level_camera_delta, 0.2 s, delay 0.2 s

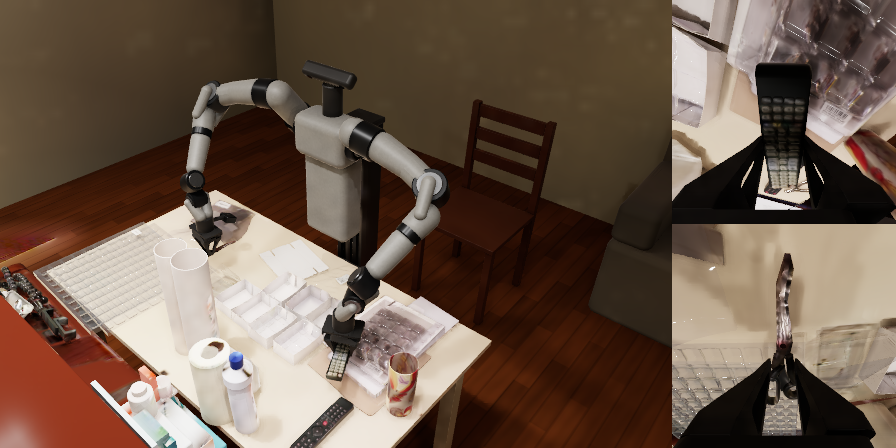R -421 1177 1566, -1 100 1, 69 1 -73, 28. L 19 1168 1112, -1 100 0, 97 1 -25, 43. Base. Camera 1254, 0 56 83, 100 0 0

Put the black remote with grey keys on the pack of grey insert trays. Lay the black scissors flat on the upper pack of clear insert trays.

R447498469499501500490 L535501535500500500493 B500500500
